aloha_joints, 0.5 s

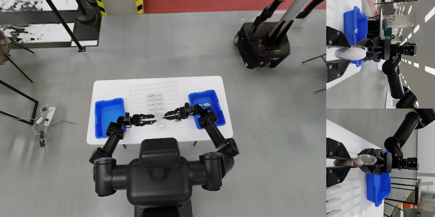R joints -20 -36 31 -82 -21 -8 71, 396 -60 175, -5 95 -32, 100 6 2, 12. L joints -18 26 -34 -64 31 -26 -74, 384 26 165, 2 -100 0, -100 -2 0, 22. Camera 6 -22 1328, 37 -2 -93, -5 -100 0
[-0.311, 0.457, -0.588, -1.112, 0.543, -0.452, -1.290, 0.22, -0.353, -0.631, 0.537, -1.434, -0.366, -0.133, 1.245, 0.12]

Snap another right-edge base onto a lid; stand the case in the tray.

[-0.311, 0.457, -0.588, -1.112, 0.543, -0.452, -1.290, 0.00, -0.320, -0.537, 0.520, -1.302, -0.437, -0.277, 1.286, 0.00]
